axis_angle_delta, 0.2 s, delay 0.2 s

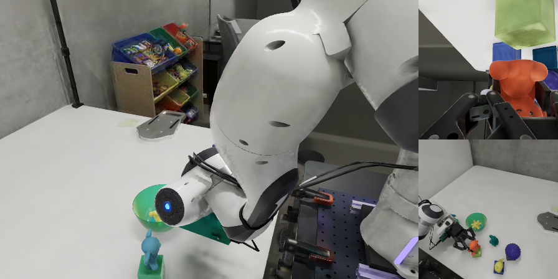R 398 -96 113, -11 -85 -52, 99 -12 -3, 44. Camera 242 520 657, 29 -80 -52, -94 -34 0

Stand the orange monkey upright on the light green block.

position: 1.1 0.3 0.0; rotation: -0.06 -0.63 0.77 0.9; gripper: 0.4
